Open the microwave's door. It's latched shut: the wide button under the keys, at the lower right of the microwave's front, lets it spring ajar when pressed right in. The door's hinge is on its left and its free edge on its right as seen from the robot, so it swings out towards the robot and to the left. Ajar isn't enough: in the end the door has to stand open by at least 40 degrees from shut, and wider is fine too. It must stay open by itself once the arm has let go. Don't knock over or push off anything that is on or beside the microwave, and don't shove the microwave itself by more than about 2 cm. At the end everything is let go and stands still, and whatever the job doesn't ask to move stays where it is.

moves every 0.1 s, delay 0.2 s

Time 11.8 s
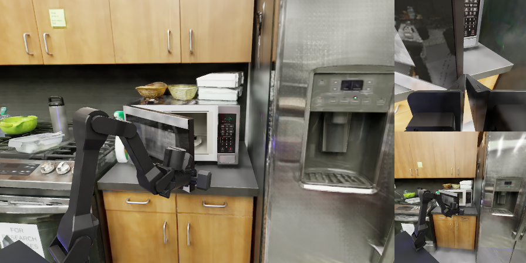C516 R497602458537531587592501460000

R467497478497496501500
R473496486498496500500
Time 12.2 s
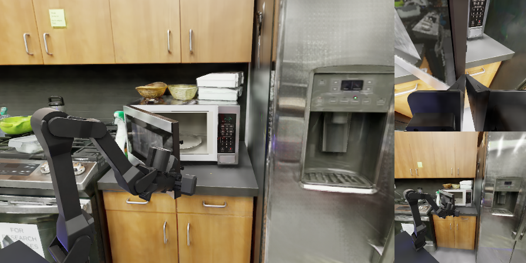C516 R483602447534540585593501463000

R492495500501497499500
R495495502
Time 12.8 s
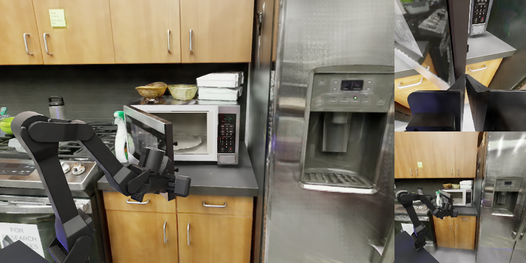C516 R480602444533541585593500464000

R497494504
R497495504
R497495504
R498495501502499500500
R500494500502500499500
R506493489502504499500
R511492480501507500500
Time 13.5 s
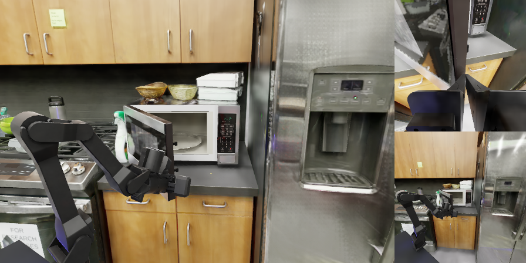C516 R480602444533541585593500464000

R513490471500510501523
R513489468499512501523
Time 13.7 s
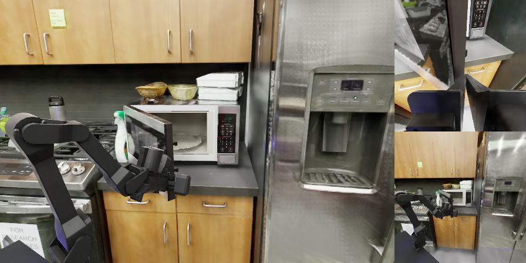C516 R481599442535538586593500463000

R511486467499512500540
R510484467499512500540
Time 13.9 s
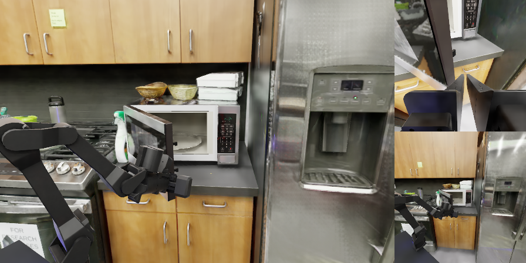C516 R483597437540539583590501456014

R507485473500510500540
R505486478500509500530
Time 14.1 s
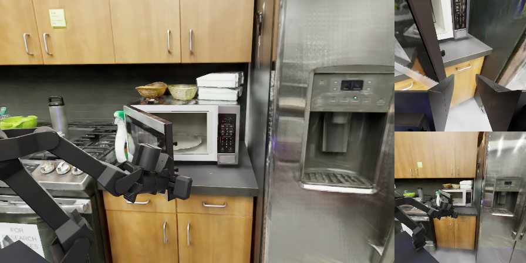C516 R486594430547539579586500449044

R503490486500506500512
R502495492500503500506
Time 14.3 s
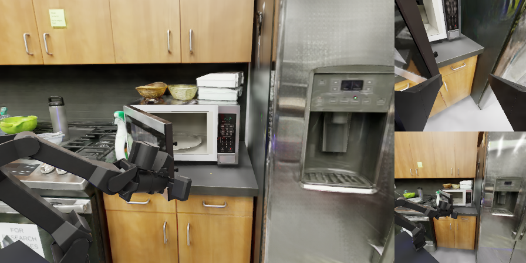C516 R487591425552539576582500443076

R500499497
hold
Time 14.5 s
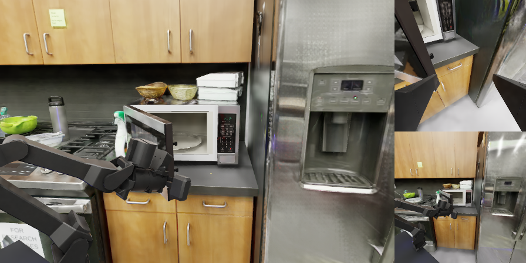C516 R488590422555540573580500440087

hold
hold
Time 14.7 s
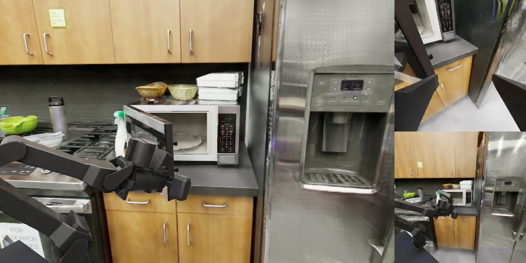C516 R488589422556539573580500439086

hold
hold
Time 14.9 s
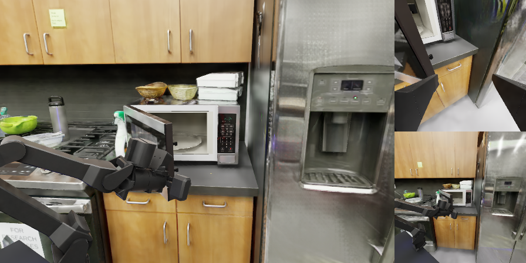C516 R488589422556539573579500439086

hold
hold
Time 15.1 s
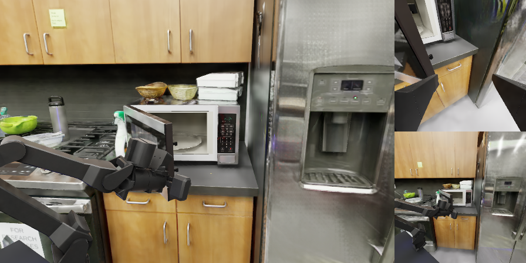C516 R488589422556539573580500439086

hold
hold
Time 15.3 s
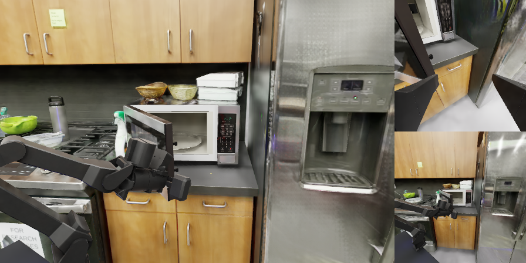C516 R488589422556539573580500439086

hold
hold
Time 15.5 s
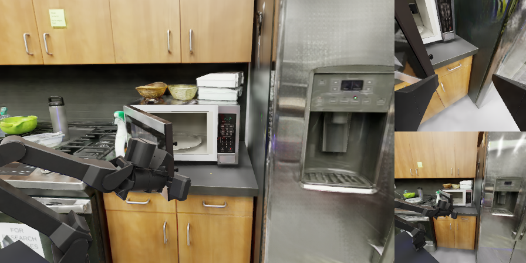C516 R488589422556539573580500439086

hold
hold
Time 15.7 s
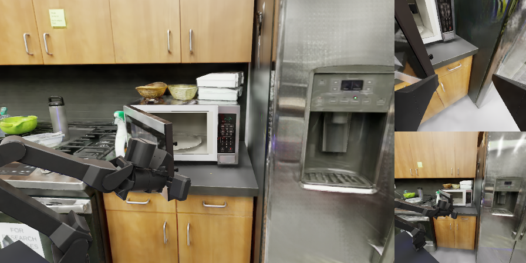C516 R488589422556539573580500439086

done
